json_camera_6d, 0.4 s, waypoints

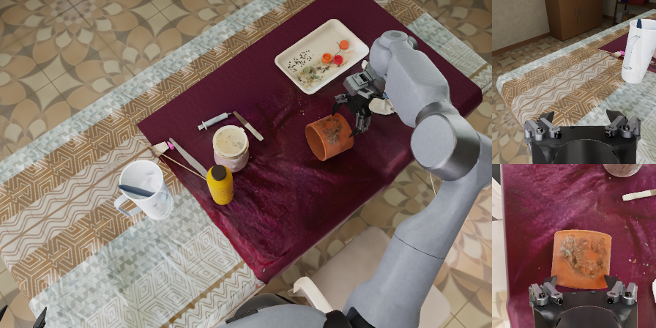R 278 -112 1176, -19 46 87, -52 -79 31, 82. L -501 328 921, 4 -53 85, 100 4 -2, 90. Camera 1158, 0 -37 -93
{"right": {"position": [0.278, -0.112, 1.176], "rotation": [-0.829, 0.394, -0.397, -0.524, -0.795, 0.306], "gripper": 0.082}, "left": {"position": [-0.501, 0.328, 0.921], "rotation": [0.024, -0.847, -0.531, 0.999, 0.039, -0.017], "gripper": 0.090}}

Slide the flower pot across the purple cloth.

{"right": {"position": [0.280, -0.108, 1.173], "rotation": [-0.685, 0.593, -0.424, -0.718, -0.649, 0.253], "gripper": 0.090}, "left": {"position": [-0.501, 0.328, 0.921], "rotation": [0.024, -0.847, -0.531, 0.999, 0.039, -0.017], "gripper": 0.090}}
